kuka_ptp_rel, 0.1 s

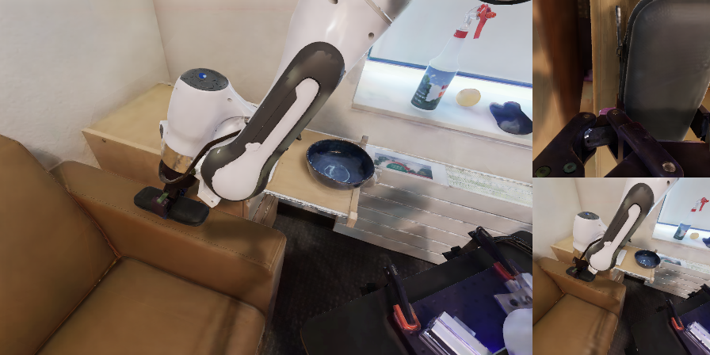R joints 15 59 25 -99 -42 169 14, 515 485 -4, 12 33 -93, -78 62 12, 55. Camera 83 430 492, 65 -28 -71, -34 -94 5

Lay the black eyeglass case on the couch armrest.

PTP_REL {A1 -0.08, A2 0.00, A3 0.05, A4 -0.07, A5 -0.19, A6 0.01, A7 0.17}
GRIP(14.7)
